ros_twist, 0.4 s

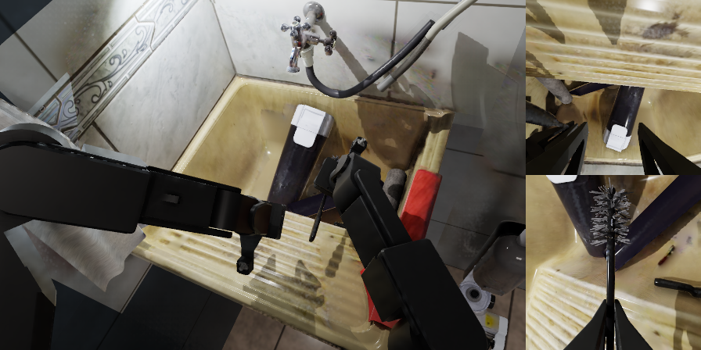R 625 -3 250, 19 50 -85, 1 -86 -50, 7. L 481 69 306, 41 5 -91, -14 99 -1, 49. Camera 211 -217 986, 44 41 -80, 43 -88 -21

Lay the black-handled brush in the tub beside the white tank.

right_twist: {linear: {x: -0.001, y: 0.143, z: -0.005}, angular: {x: 0.00, y: 0.00, z: 0.00}}
right_gripper: {position: 0.000}
left_twist: {linear: {x: 0.000, y: 0.000, z: 0.000}, angular: {x: 0.00, y: 0.00, z: 0.00}}
left_gripper: {position: 0.050}
